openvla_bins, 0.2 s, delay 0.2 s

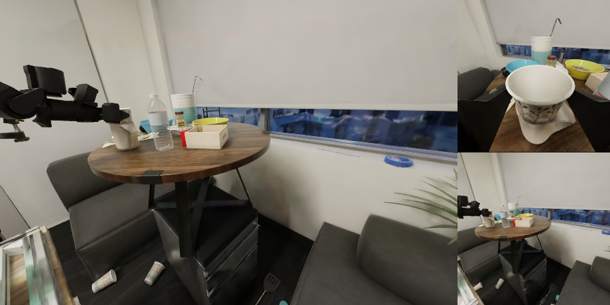R -417 -140 577, 32 -15 94, 95 8 -31, 79. Camera 190, -5 -93 -36

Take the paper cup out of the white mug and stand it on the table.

127 102 119 128 128 128 230
